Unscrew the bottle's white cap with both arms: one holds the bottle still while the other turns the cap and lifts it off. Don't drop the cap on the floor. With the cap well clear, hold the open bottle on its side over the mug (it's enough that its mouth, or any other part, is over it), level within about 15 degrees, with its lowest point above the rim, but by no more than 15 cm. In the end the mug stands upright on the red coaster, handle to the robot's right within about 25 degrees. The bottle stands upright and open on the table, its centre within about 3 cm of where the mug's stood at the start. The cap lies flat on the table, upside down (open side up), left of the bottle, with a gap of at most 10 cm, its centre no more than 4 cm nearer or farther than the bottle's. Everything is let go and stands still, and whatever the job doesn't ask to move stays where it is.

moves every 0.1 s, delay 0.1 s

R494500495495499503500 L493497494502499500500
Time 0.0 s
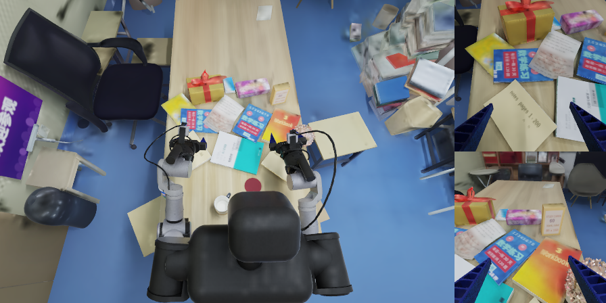C567 R558760385483526595598497518104e575755254 L450763378511559580599496489103e440752266

R489499490491498505500 L487495488505497500500
R481493484485496509500e521493517 L476491478508495501500e478506464
R474494478479494513500e528489527 L469488471511494501500e472505452
R468491474476492513500 L462486465513493502500
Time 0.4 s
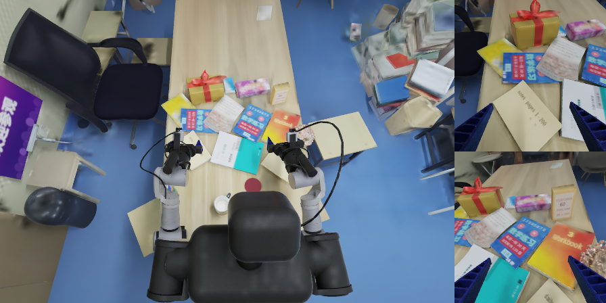C567 R552761378476542587597513521104e578754259 L443760372507551586600497494103e436754256

R466492472474493515500 L459486461514492501500
R465492469473497515500 L457485459514492501500e490494431
R462495465471500515500e502484535 L457485458514492500500e491487431
R456498460472505513500e498488527 L462488454513493501500
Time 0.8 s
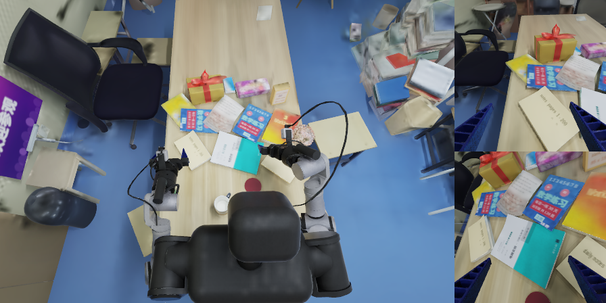C567 R537760364458566562589542516104e580749273 L427753356496531595600499505103e432753230

R458504457473510508500 L467492449512493501500
R453506454476515505500 L480500444510494501500
R454507455478519502500e499488519 L490506441508496501500
R454509453480521498500e514475531 L500511443505499500500e510451442
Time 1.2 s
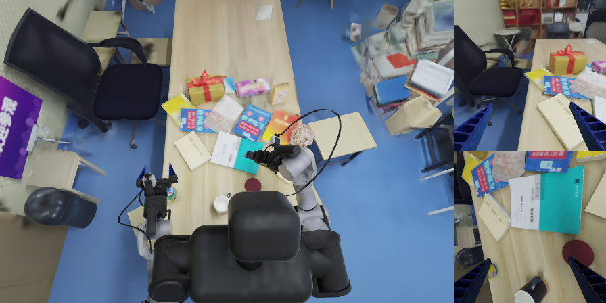C567 R520762345459582541583552478104e575745282 L416749335487513598599500513103e437742202

R457514452479525494500e509463544 L504513445504500500500e507450453
R454517446478528491500e491453554 L505513454502500500500
R454520443476532488500e473443558 L504512463501500500500
R455521441476535486500e455444552 L503507475
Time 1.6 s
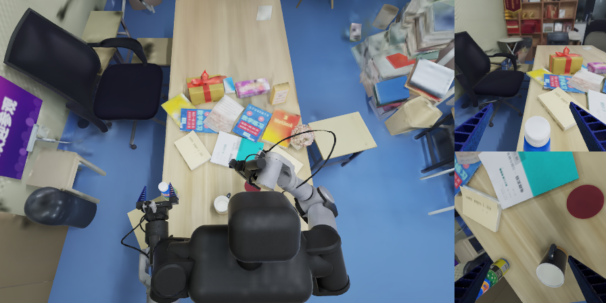C567 R503765328473592528572539443104e574735295 L418752315487506599599499513103e441725184

R456521442476537485500e440453539 L502507483500500501500
R460519448480533486500e439466523 L501503492
R466516457484527488500e445479509 L500502497
R479509476491514493500
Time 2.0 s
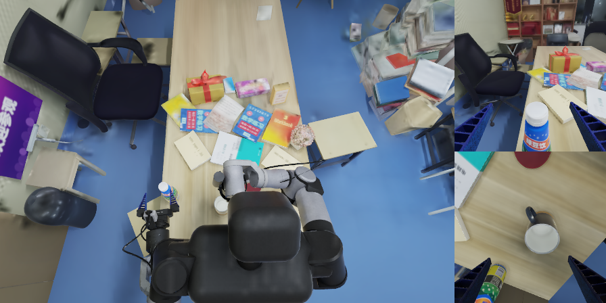C567 R488772307496600506543508410104e558722306 L419754309487505599599500513103e442720181

R489504488494508497500
R495502494497504499500
R498500498e500492504
Re501492505
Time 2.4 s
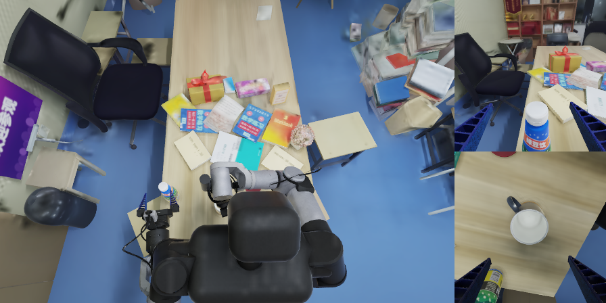C567 R484774302500600499533499406104e549720306 L419754309487505599599500513103e442720181

R501500502
hold
hold
R501509501 L501510500
R502518501 L502520500
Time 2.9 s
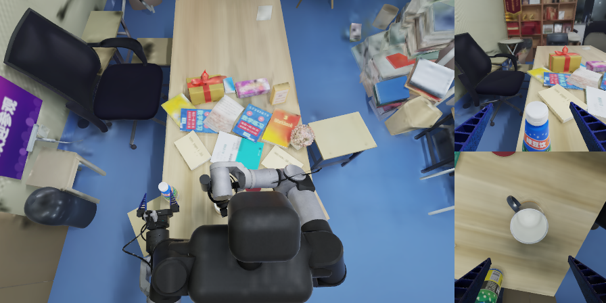C567 R484774302500600499534499406104e550719307 L419755309487505599599500513103e442720181

R505533502500501499500 L502538502498500499500
R506543503e512502500 L502550502
R506545501e510500502 L503559502498499499500
R505542502500501499500 L504564502497499499500
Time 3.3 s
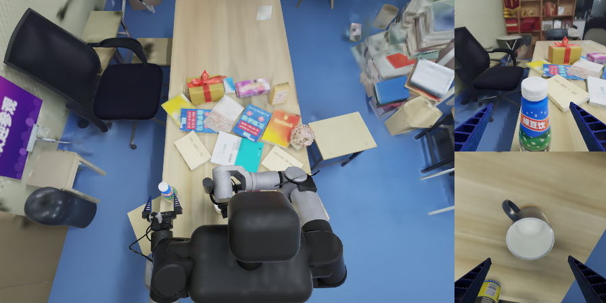C567 R485788303500600499533499406104e553722306 L420771309487507599599500513103e442727186

R502538500 L504560507497500499500
R502535499 L502556512497500499500
R500524498 L500540522497500499500
R501517498e498500500 L499527529e491521527
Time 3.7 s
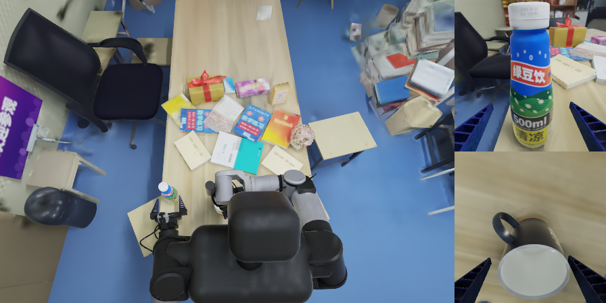C567 R486802304501600500532499405104e554725304 L421794313487511599599500513103e441738195

R499508499e498496502 L498514525499499499500e491514521
R500502501 L500509517498500499500
R500500501500500500460 L500505508499500500460
R500500499500500500460 L500501503500500500460
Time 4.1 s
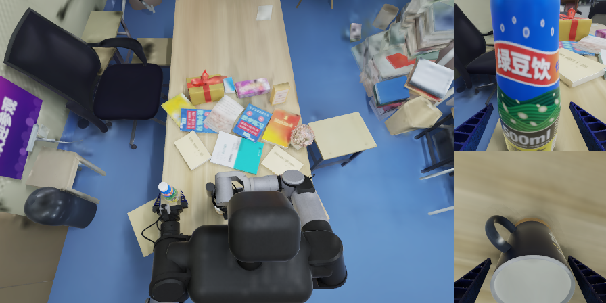C567 R486806303501600499532499405097e554725304 L420800321487513598599500514096e439744203

R500500499500500500460 L499500501500500500460
R500500500500500500460 L500500501500500499460
R500500500500500500460 L500500501500500499460
R500500500500500500460 L500500501500500500460
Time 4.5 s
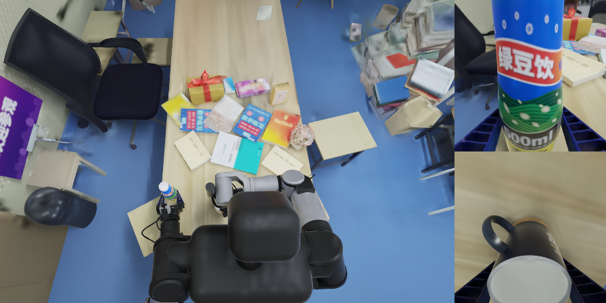C567 R486806303501600499532499405077e554725304 L420800321487513598599500513068e438744203

L500500501500500500460
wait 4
R500491500500502500490
R500482500
R506474506500507500490
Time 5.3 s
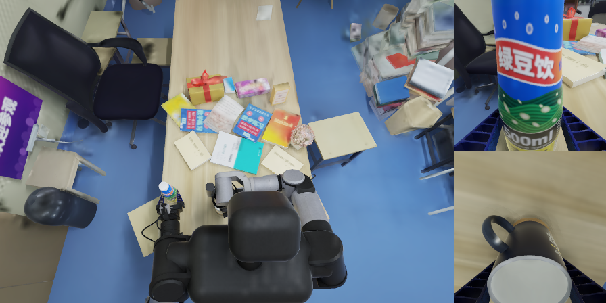C567 R486804303501600499531499405077e555724305 L420800321487513598599500513068e438744203

R512472511500513500490
R527481521501520500490
R538490527501526501490
R548498532500530500490e546496499
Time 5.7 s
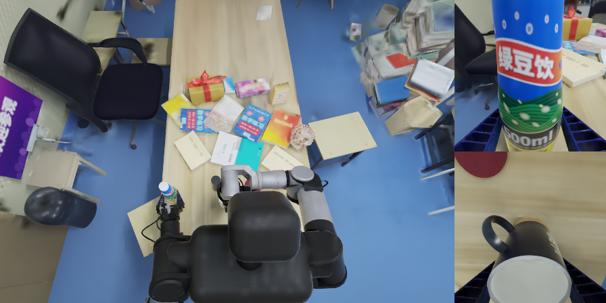C567 R494795309501600499507499400077e562721307 L420800321487513598599500513068e438744203

R547500532500531501490e543496496
R544503531500530501490
R542506528500529500490
R534506524500525500490
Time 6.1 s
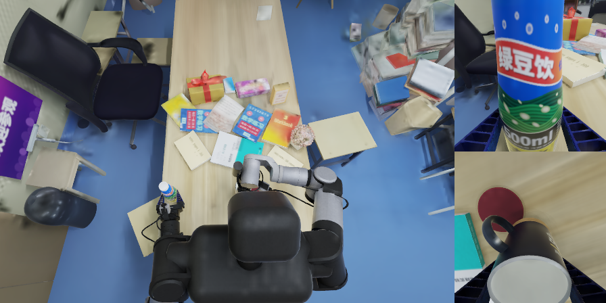C567 R513796322501600498463499407077e579720305 L420800321487513598599500513068e438744203

R529506520500521500490
R518504514501514501490
R513503510501509500490
R505501505500504501490
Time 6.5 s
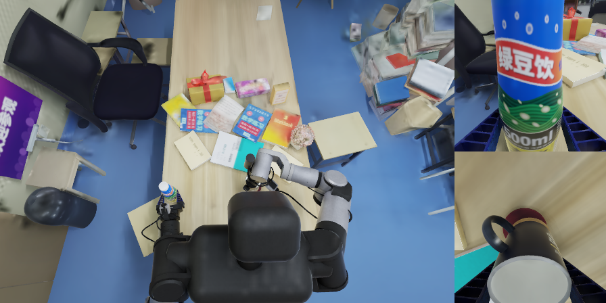C567 R524799330500600499440499420077e587721302 L420800321487513598599500513068e438744203

R502499503
hold
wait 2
R500507501
R501515501
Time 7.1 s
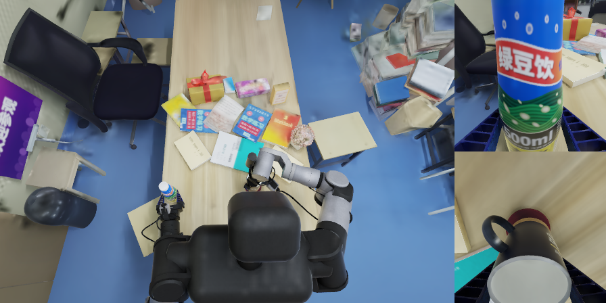C567 R524799331499600499438499421077e588721302 L420800321487513598599500513068e438744203

R502516501
R500514499
R500508500
R500503499
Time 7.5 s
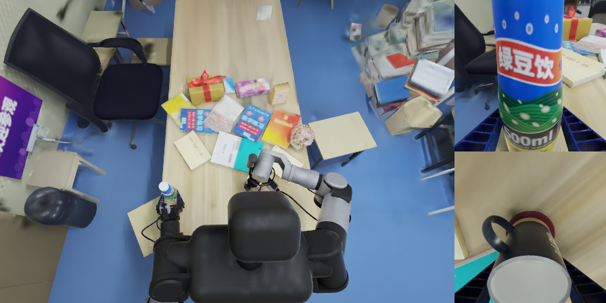C567 R525804331499600499438499422077e587723301 L420800321487513598599500513068e438744203

hold
hold
R499500500500500500527
R499500500500500500527
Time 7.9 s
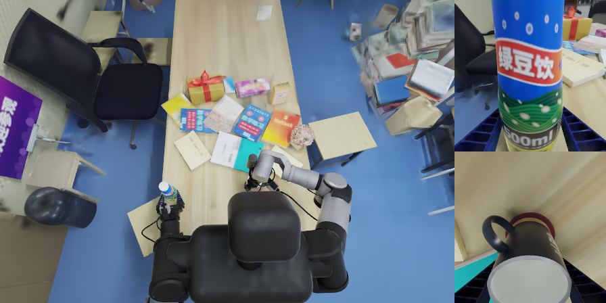C567 R525805331500600499438499422079e587723301 L420800321487513598599500513068e438744203

R499500500500500500523
R500500500500500499505
hold
hold
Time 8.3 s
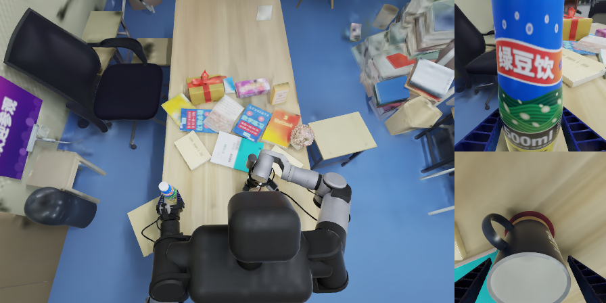C567 R525805331500600499438499422103e587723301 L420800321487513598599500513068e438744203

hold
R501491499 L500491500
R500482500 L500481500
R499464502 L509475500500503500490
R500453502 L518475500500506500490
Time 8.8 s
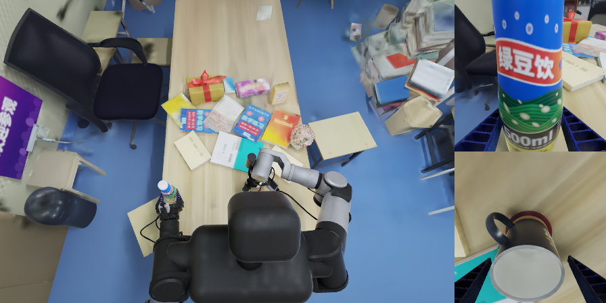C567 R525800330501600498438499422103e587721302 L420796322487514598599499513068e438743201

R495443502501497501500 L536485500500512500490
R492440500501495501500 L551496501500516500490
R485439500502490501492 L560501501500519500490
R480441498501486500492 L563500503501520500490
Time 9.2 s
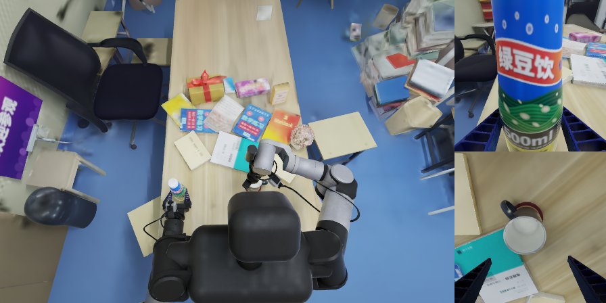C567 R523777330500600498442498418101e587711307 L436791322505514599600499495068e432739200

R473444496501484501487e480459518 L563500503501521500490
R470446496501483501491e477456516 L563501502501521500490
R464462495501484500486 L562501501501520500490
R455478490501485500490 L563501501500520500490
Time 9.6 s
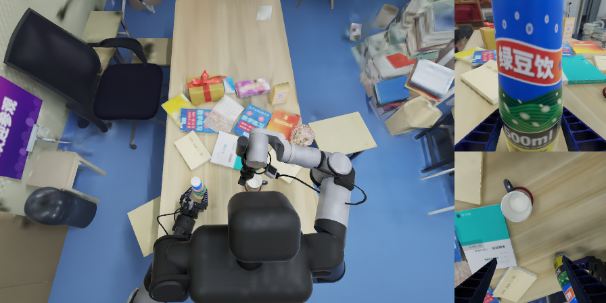C567 R512755327500600498463498407086e578697313 L462792324534513593594500466068e423740207

R459493489500488500490 L560502501500520500490
R465501491500491500494e471482504 L557501502500519500490
R476504495500495499494e481480502 L547502501500516501490
R485502498501497499500 L539500500501513500490
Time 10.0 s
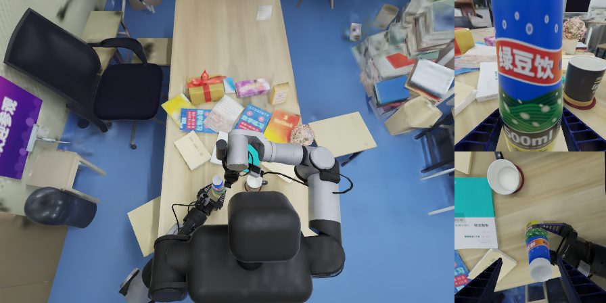C567 R496752323500600498478498402073e565691316 L486792325558514581582499442068e417744220

R493501498 L526501499500509500490
R498500499 L518501500500506501490
Re501488500 L508501499
Re501488500 L503500499
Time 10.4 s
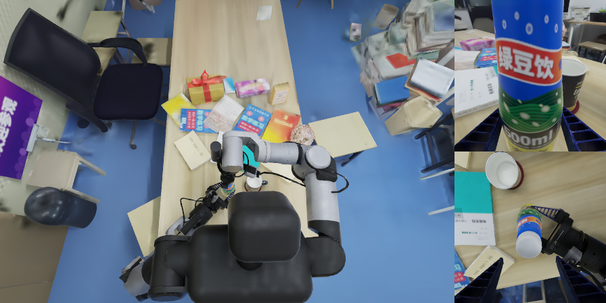C567 R493753322500600499480499402071e561689316 L495792326566514574574499433068e415745229

R501499502
hold
hold
hold
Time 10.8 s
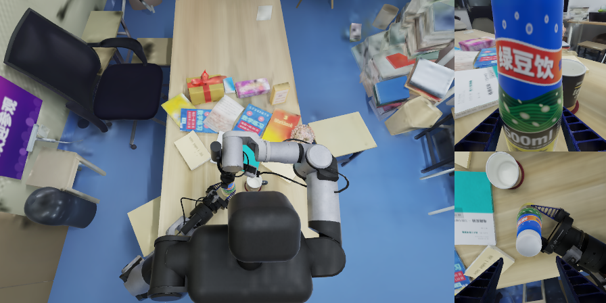C567 R493752323500600499480499402071e562686316 L496793326566514573574500433068e415745229

hold
R500507501500500500495
R500513501500500500495
R501519501500500500491
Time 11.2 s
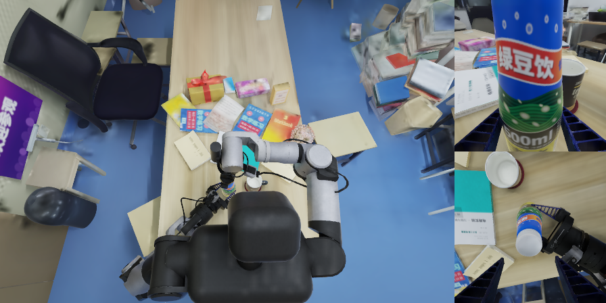C567 R493754323500600499480499402068e562687316 L496793326567514573574500433068e415745229

R500522500500500500494
R500519499499500500494e500503500
R500513499e500499500
R502505502500500499460
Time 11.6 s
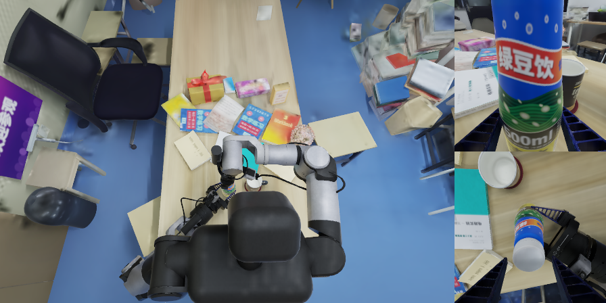C567 R493762323500600498480498402060e562690316 L496793326567514573574500433068e415745229

R501501502501500499460
R500500501501500500460
R500500501500500500460
R500500501500500500460
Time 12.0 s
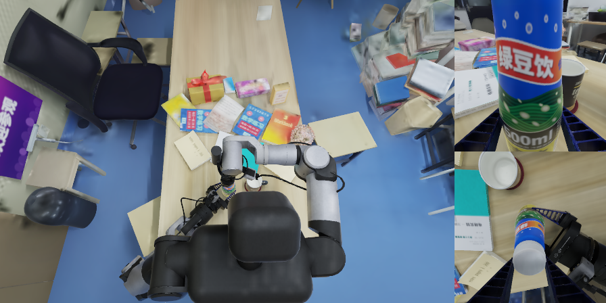C567 R493762323500600499480499402041e562689316 L496793326567514573574500433068e415745229

R500500501500500500460
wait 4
R500500500500493500490
R500500500500485500490
R500500500500473500490
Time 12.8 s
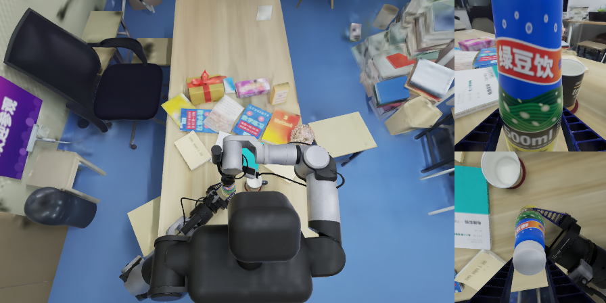C567 R493762323501600499488499401041e562689316 L496793326567514573574500433068e415745229

R500499500500465500490
R500499500500460500490
R500499501500455500490
R500499501500454500490
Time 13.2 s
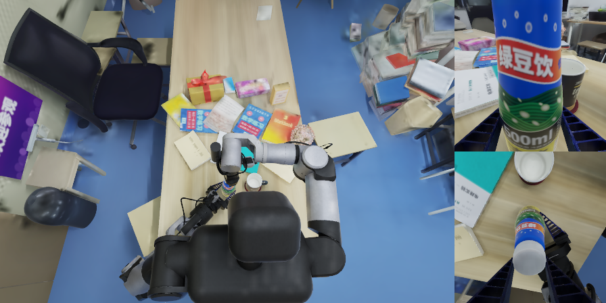C567 R494763323501600499544499410041e561689316 L496793326567514573574500433068e415745229

R499499500500455501490
R499497500500455501490
R498496501500455500490
R498495501500455500490
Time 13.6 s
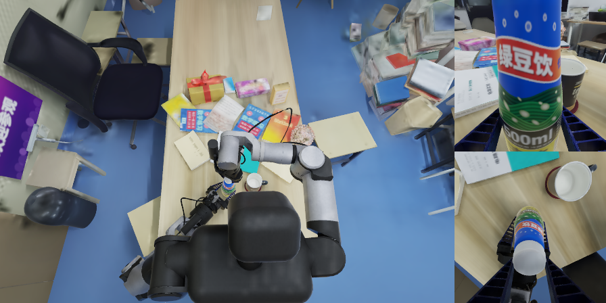C567 R494762323502600500592499460041e558689315 L496793326567514573574500433068e415745229

R498494501500455501490
R498493500500457501490
R497492500500459501490
R497492500500465501490
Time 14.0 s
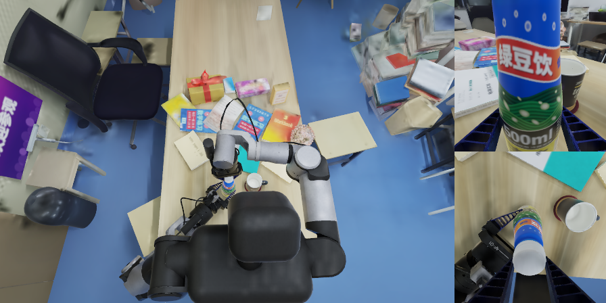C567 R495760324502600500596498527041e555688315 L496793326566514573574499433068e415745229

R496492500500472501490
R496494500500481501490e497487499
R496495499500488501490e498486499
R497497500501495501490
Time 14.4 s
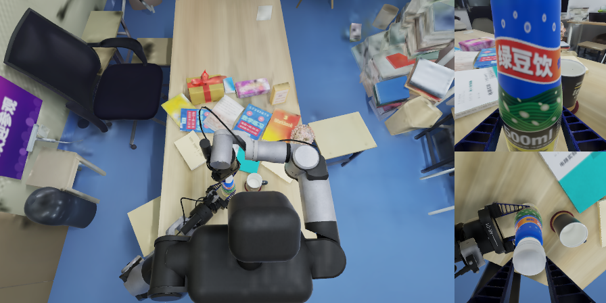C567 R494758324502600500580499560041e553685315 L496792326567514573574499433068e415745229

R497499500
R497499500
R498499501
R498500500
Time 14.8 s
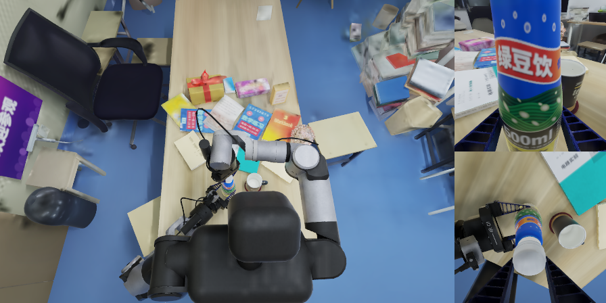C567 R494758324501600501578498562041e553684315 L496792326567514573574499433068e415745229

R498500500
R498500500
R498500500
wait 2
R498490500
R498481500
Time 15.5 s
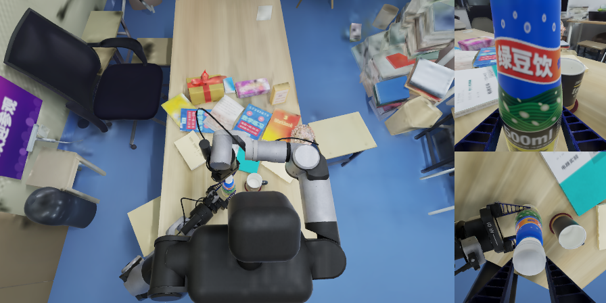C567 R494757324501600501578498562041e553683315 L496793326567514573574500433068e415745229

R499467501500500503490
R500458503501500505490 L499502500
R500461509504500513490e532476498 L502496507501498502490
R500468513507500520490e549485498 L505490515503497504490
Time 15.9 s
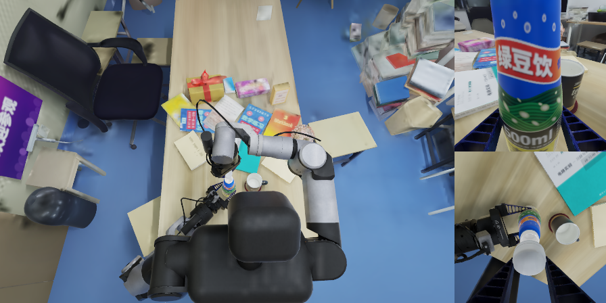C567 R493744326494600503579503562041e558677314 L496792326566514573574501433068e416746229

R502474517508500523490 L510477527507496507490
R500478516508500526490 L513471535508494510490
R502479516508501527490 L516464541511494512490
R502479516508501527490 L517463542513494514490
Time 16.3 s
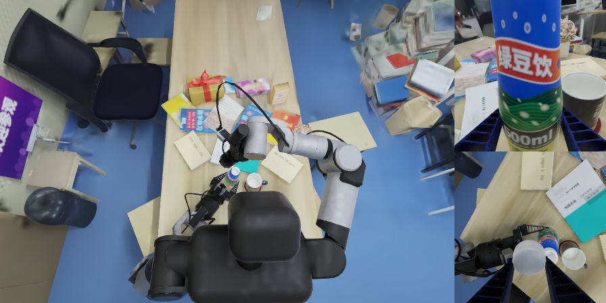C567 R493733335460590515575523562041e580677312 L500784337560515579577517439068e424750229

R501478516508501527490 L513472533518498522490
R502478516508501526490 L509481523521501529490
R503479516508501525490 L504493514523504535490
R503481516508501524490e530533476 L504497508525506537490
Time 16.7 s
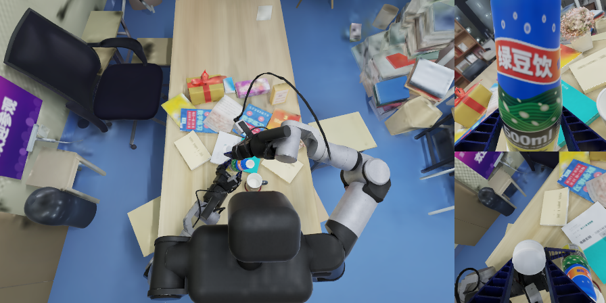C567 R492722343429565526562543566041e601685304 L505774350553514584562560451068e434755234

R502485513506501520490e521530481 L503502505524506537490
R502487510504501517490 L503501505523506536490
R502490506502500512490 L503500505519506529490
R502495504501500508490 L502501504515505524490
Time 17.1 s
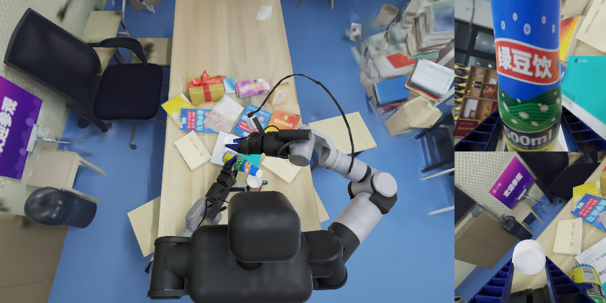C567 R493716348414541531550552569041e610695297 L506774352553514584515596475068e434755237

R500496503501501504490 L501502502511503517490
L501501501507502510490
R499499497 L500501501503500505490
R499500497
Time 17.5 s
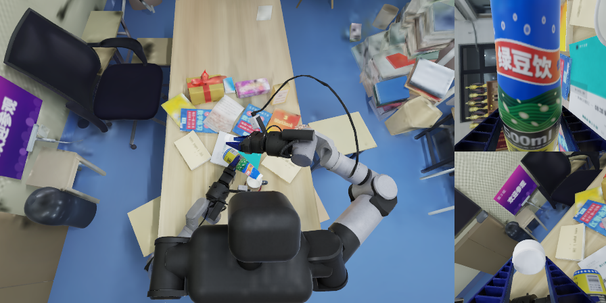C567 R493715350413536532548554570041e611698295 L507774353553514583492599488068e434755238

hold
hold
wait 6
L499500498495499493490
L498500496491498485490
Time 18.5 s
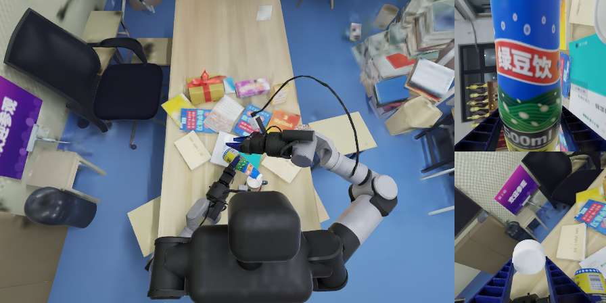C567 R493715349412536532547554570041e611698295 L506774353553514584493599487068e434755238

L496500492484496475490
L495500489478494467490
L495499488475494462490
L493500487474493460490
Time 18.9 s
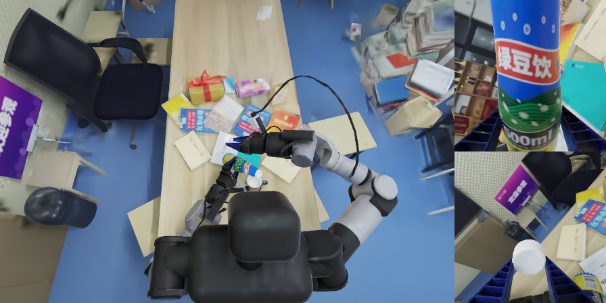C567 R493715349412536532547554570041e611698295 L506774349553514584535586463068e434755234

L490502483475494463490
L489505478475496465490
L483513465480501474490
L479520453486506481490
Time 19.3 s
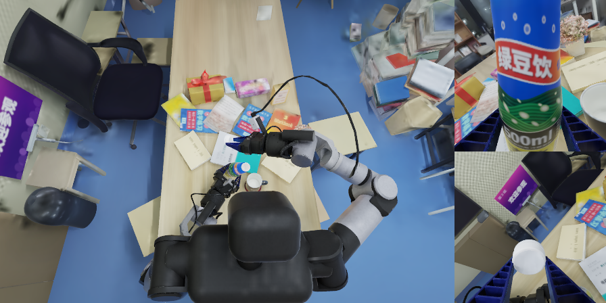C567 R493715349412536532547554570041e611698295 L502775341555514582573538444068e428751227

L477527445487508485490
L477529444488509488490
L479529449490508490490
L481530455491507491490
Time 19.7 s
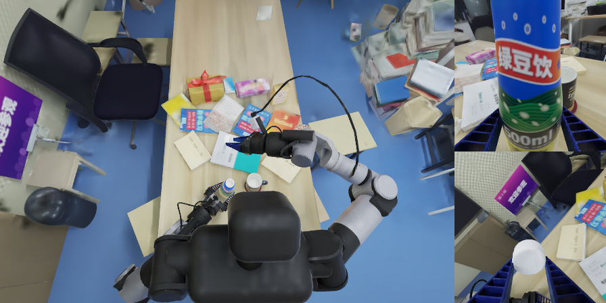C567 R493715349412536532547554570041e611698295 L493785319568513573572510431068e412741222

L488531471493505494490
L493532487497503498490
L497523498
L499519499
